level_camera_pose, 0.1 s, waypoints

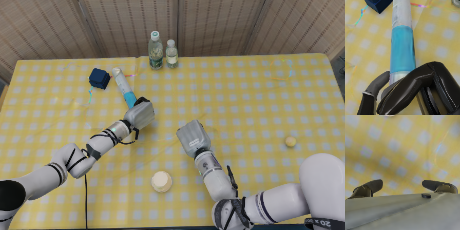R 60 745 219, 0 100 0, -53 0 85, 63, tips -16 88 130, -25 141 137, -30 87 92, -42 91 72, -59 88 68. L -141 774 358, -31 82 48, 90 11 41, 39, tips 5 92 120, 25 125 139, 32 81 94, 39 80 74, 53 87 60. Camera 872, -1 92 40, 100 1 0
R515686305500600500447500585063t500500500i500500500m500500500r500500500l500500500 L465694339469582548590511541039t500500500i500500500m500500500r500500500l500500500

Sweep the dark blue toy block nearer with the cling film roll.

R515686305500600500447500585070 L466691346468583546589509545000
